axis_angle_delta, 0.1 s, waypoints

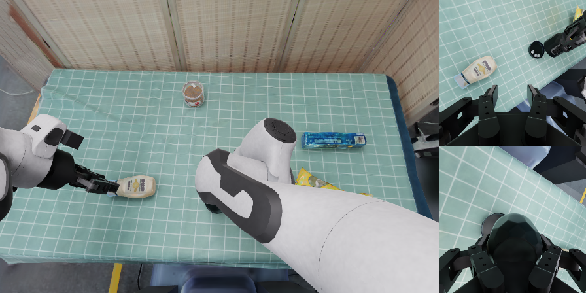R 349 -28 126, -18 36 -92, -29 87 40, 71. L 358 235 287, 1 -38 -93, -49 -81 32, 45. Camera 200 -30 858, 38 0 -92, -4 -100 -1

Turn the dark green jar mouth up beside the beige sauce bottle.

right position: 1.0 -1.0 5.0; rotation: 0.77 0.45 -0.46 29.4; gripper: 3.1
left position: 1.7 -9.1 -3.0; rotation: -1.00 0.02 -0.05 31.9; gripper: 4.5
